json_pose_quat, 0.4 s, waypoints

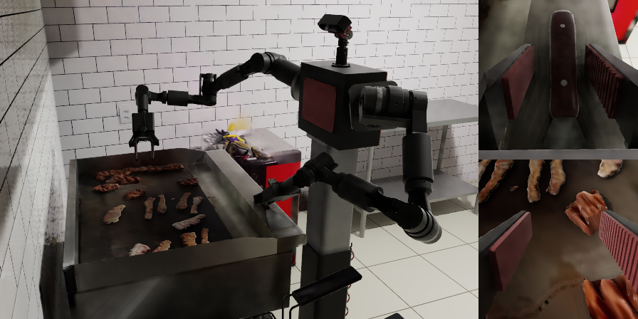R 609 -378 123, 14 76 -64, 98 -18 0, 58. L 265 78 65, 1 -81 -58, -100 0 -2, 44. Camera 845 1408 756, -32 -88 -34, -94 35 0
{"right": {"position": [0.609, -0.378, 0.123], "rotation": [0.272, -0.695, -0.581, -0.325], "gripper": 0.058}, "left": {"position": [0.265, 0.078, 0.065], "rotation": [0.316, 0.627, -0.631, 0.329], "gripper": 0.044}}

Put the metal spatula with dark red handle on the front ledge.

{"right": {"position": [0.610, -0.378, 0.123], "rotation": [0.270, -0.695, -0.581, -0.325], "gripper": 0.060}, "left": {"position": [0.265, 0.080, 0.076], "rotation": [0.317, 0.628, -0.631, 0.327], "gripper": 0.046}}
